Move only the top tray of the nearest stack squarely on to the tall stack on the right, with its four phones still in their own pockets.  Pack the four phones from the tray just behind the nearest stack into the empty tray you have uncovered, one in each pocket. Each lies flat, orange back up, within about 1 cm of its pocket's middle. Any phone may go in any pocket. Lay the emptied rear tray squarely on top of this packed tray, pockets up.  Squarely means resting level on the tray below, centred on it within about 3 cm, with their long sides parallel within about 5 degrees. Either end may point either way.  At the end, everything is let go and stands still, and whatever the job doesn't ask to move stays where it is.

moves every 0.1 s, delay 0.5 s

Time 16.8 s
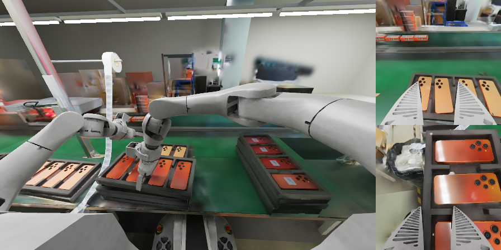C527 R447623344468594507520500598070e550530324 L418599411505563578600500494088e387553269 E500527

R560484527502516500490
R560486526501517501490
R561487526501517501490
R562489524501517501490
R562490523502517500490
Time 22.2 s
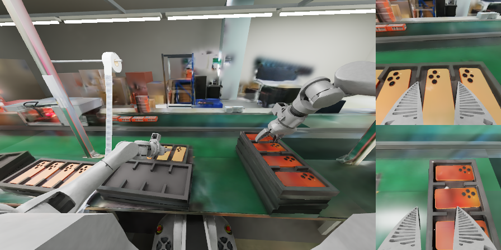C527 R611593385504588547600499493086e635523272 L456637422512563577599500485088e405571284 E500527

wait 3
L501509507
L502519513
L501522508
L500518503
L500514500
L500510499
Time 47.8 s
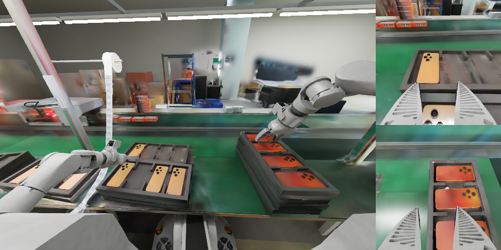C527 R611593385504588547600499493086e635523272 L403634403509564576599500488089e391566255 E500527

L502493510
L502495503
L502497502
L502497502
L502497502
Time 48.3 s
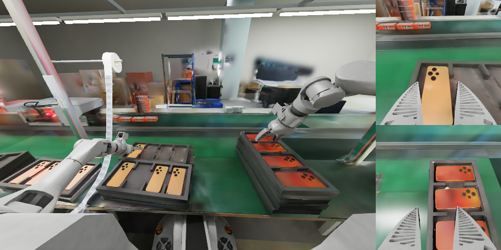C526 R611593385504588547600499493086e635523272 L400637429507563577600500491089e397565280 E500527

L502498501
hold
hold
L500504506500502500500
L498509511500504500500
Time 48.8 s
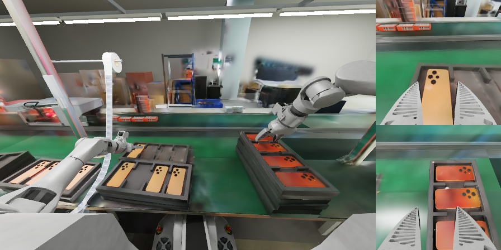C526 R611593385504588547600499493086e635523272 L400636429507563577600500490089e398564282 E500527

L495510511
L495509508
L499514504
L500517501
L500513500
L500507500
L500503500
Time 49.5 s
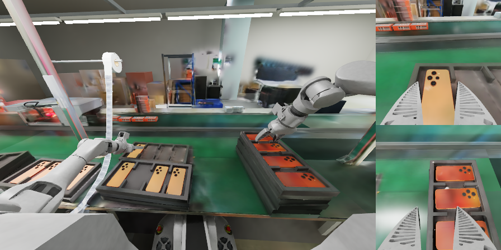C526 R611593385504588547600499493086e635523272 L399640433510563577599500487089e399563285 E500527

hold
L499501500500500500471
L499501500500500500471
L500501499500500500484
L500501499500500500484
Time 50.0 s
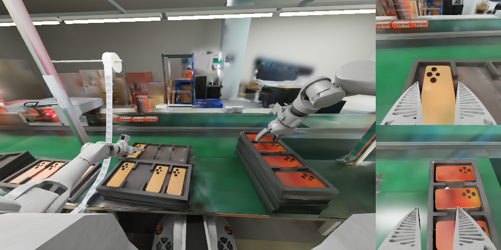C526 R611593385504588547600499493086e635523272 L399645433510563577599500487089e401564287 E500527

L500501500500500500484
hold
L499490500
L499479501
L498469502
L497465502
L500467495
L503470489
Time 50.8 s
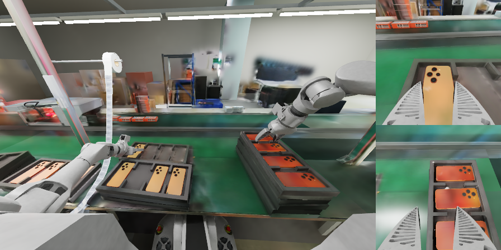C526 R611593385504588547600499493086e635523272 L400645433510563577599500487077e401563287 E500527

L511486471
L516496458
L523507443499501500490
L527509436
L530513432499501501490e503524438
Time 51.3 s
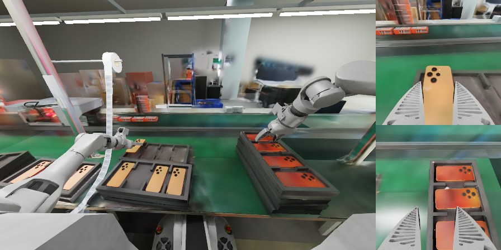C526 R611593385504588547600499493086e635523272 L401631433511562578599500487077e397562283 E500527

L532513432e508523438
L533512433
L532510434499500499490
L530508437
L528507439
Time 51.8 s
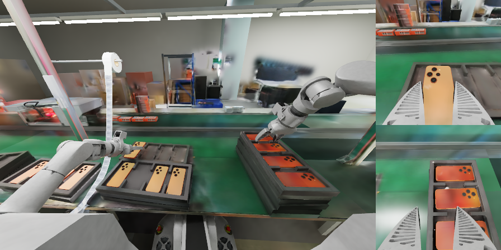C527 R611593385504588547600499493086e635523272 L410626410510560579599500487077e394568261 E500527

L521505455500500499490
L514503469
L504500485
L500499495
L497497501
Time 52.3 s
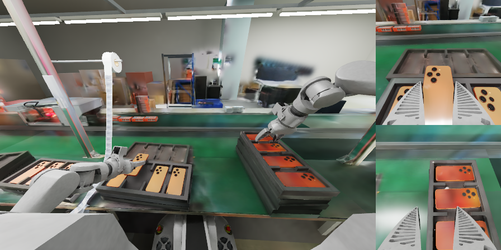C527 R611593385504588547600499493086e635523272 L425628379510561579599500487077e399575233 E500527

L497497502
L497497502
L497497502
L497497501
L499498501
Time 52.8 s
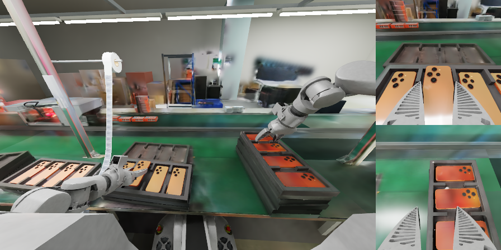C527 R611593385504588547600499493086e635523272 L430630368512561578599499486077e401574221 E500527

hold
hold
hold
L501507500
L501515499
L500522498
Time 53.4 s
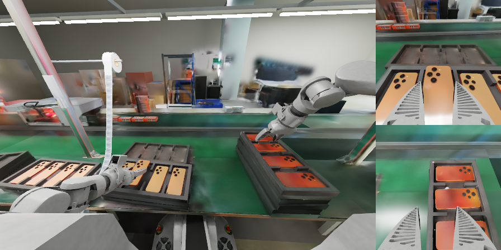C527 R611593385504588547600499493086e635523272 L429629369511560579599500487077e401574221 E500527

L500524498
L500518498
L500511498
L501506499500501500514
L501503499500501500513
L501502498499501500511
L501503498
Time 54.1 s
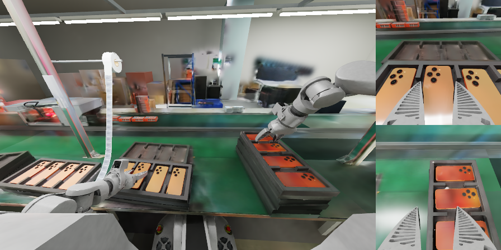C527 R611593385504588547600499493086e635523272 L429636369510560579599500487077e402574220 E500527

L501503498
L501503498
L500503498
L500502498
hold
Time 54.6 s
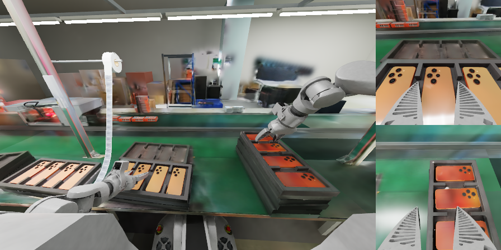C527 R611593385504588547600499493086e635523272 L429638369511560579599500486088e401574220 E500527

hold
hold
hold
L500487500
L500473500
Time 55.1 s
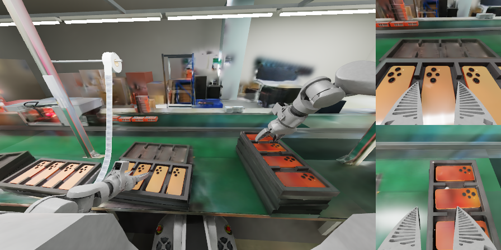C527 R611593385504588547600499493086e635523272 L429638369511560579599500486089e401574221 E500527

L501469507501500501460
L502473512501499500460
L504482528501499500468
L506491541500499500493
L508496556
L508496566
L506496570501499501500
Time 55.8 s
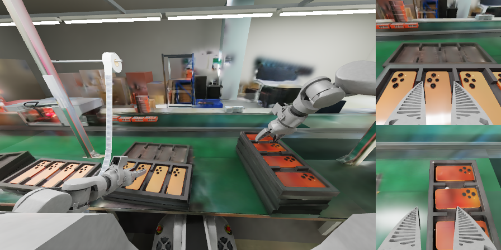C527 R611593385504588547600499493086e635523272 L430629370511561578599499486044e401575226 E500527

L504498570
L505499570
L507500570
L508500567501499500500
L508500565
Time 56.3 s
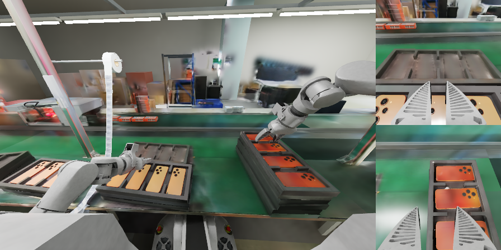C526 R611593385504588547600499493086e635523272 L436630392512562577599498486036e403580248 E500527

L507496552
L505495538
L504496520
L503495508
L502497503
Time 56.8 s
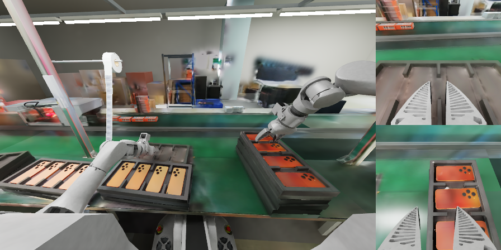C526 R611593385504588547600499493086e635523272 L440636426510564576599500487036e409577278 E500527

L501498502
L501498502
L501498502
L502499502
L502499501
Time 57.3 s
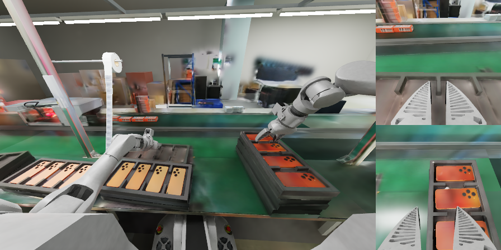C526 R611593385504588547600499493086e635523272 L441636435510563577599500487036e412574289 E500527

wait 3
L501504507
L502509514
L502511512
L501511508
L500515504
L500518502
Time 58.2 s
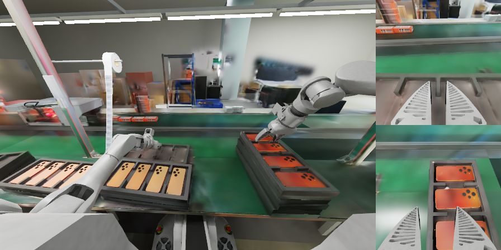C526 R611593385504588547600499493086e635523272 L441636436510563577599500487036e413574290 E500527

L500514500
L500508499
L500504499
L500504499
L500503499500501500465
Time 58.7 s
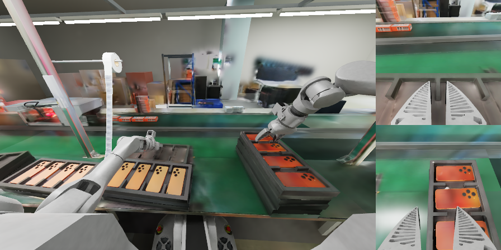C526 R611593385504588547600499493086e635523272 L442642440510562577599500487036e415573293 E500527

L500502499500501500465
L498502499500500500486
L498502499499500500492
L498502499499500500492
L498502499500500500492
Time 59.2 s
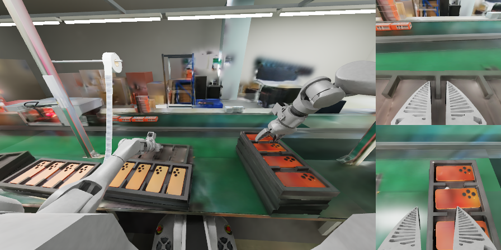C526 R611593385504588547600499493086e635523272 L442645440510562578599500487025e416573293 E500527

L499502499
L499502499
L499502499
L499502499
L499502499
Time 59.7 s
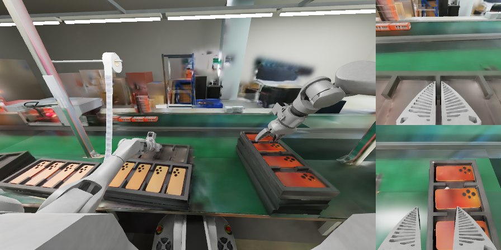C526 R611593385504588547600499493086e635523272 L443645440511562578599500486010e416573293 E500527

L499502499
L499502499
L499502499
L499502499
L503488499
L507475500
L512460502
L514452503
L516454501
L514459498
L511474483
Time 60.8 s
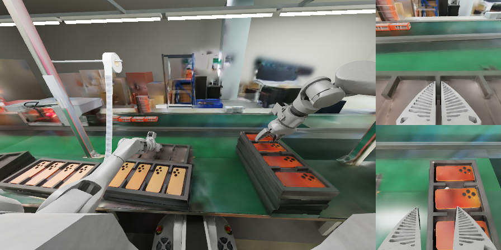C526 R611593385504588547600499493086e635523272 L443642439511563577599500486010e416573293 E500527

L507485471
L506499450500501500492
L506502437501501500492
L504507430
L502508428500502500492e485516436
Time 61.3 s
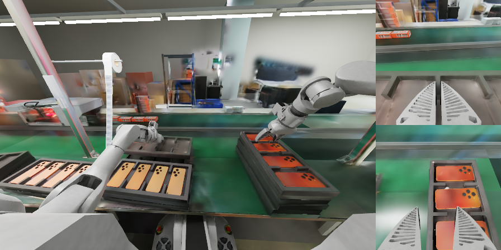C526 R611593385504588547600499493086e635523272 L449621437510562578599500487010e415574291 E500527

L500508428e483508434
L493507429
L495507439
L497508447
L496510467e485487464
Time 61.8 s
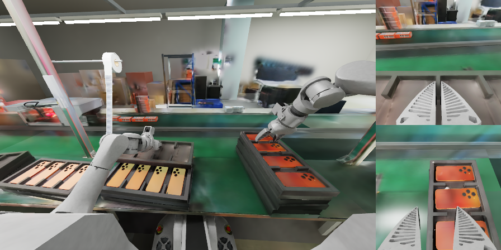C526 R611593385504588547600499493086e635523272 L451620408512560579599499485010e412583269 E500527

L497513482e483484478
L491514493
L493516497
L496509500
L499502500
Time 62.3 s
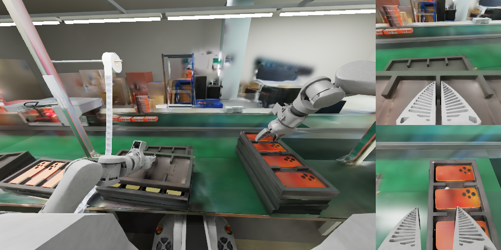C526 R611593385504588547600499494086e635523272 L448623381513561579599499484010e406584243 E500527

hold
hold
hold
hold
hold
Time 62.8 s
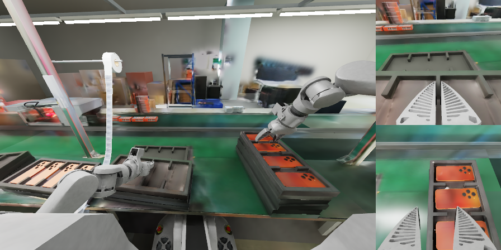C526 R611593385504588547600499493086e635523272 L445628379512561578599500485010e402580238 E500527

L500499501500499500540
L500499501500499500540
L501488500500500500530
L502478498500500500507
L499474499502498500500
L500477498504497499500e498497495
L501473495509494499500e500497481
L498468493512492500500
L502474490510493499500
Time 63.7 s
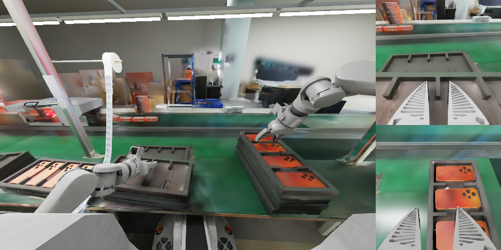C526 R611593385504588547600499493086e635523272 L445625379512561578599500485049e402580237 E500527

L501479491509493499500
L501489494505496499500
L501498497
hold
hold
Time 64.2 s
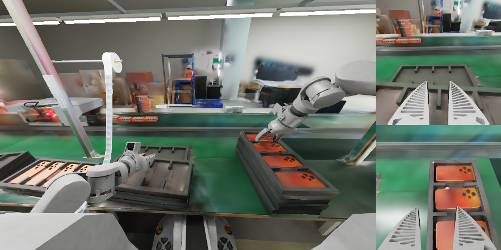C526 R611593385504588547600499493086e635523272 L445609377504548588600501495050e404580231 E500527

hold
hold
hold
hold
hold
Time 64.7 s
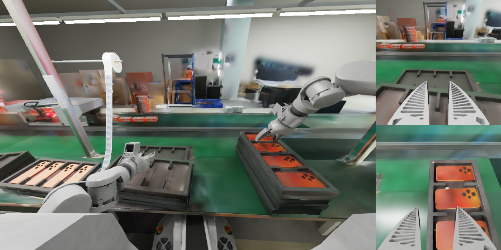C526 R611593385504588547600499493086e635523272 L445607376502544590600500498050e405581227 E500527

hold
hold
hold
hold
hold
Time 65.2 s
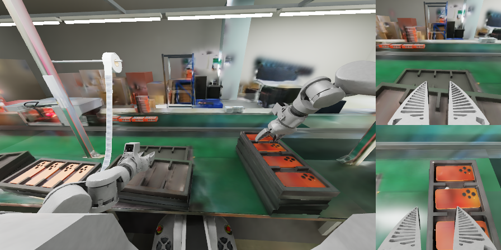C526 R611593385504588547600499493086e635523272 L445607376501544590600500498050e406581227 E500527

hold
hold
hold
hold
hold
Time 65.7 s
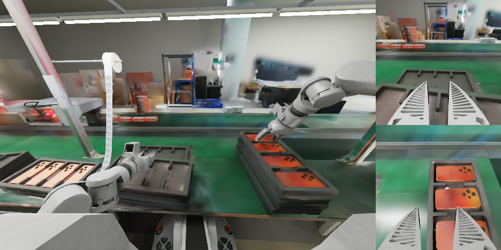C526 R611593385504588547600499493086e635523272 L445606376501544590600500498050e406581227 E500527

done
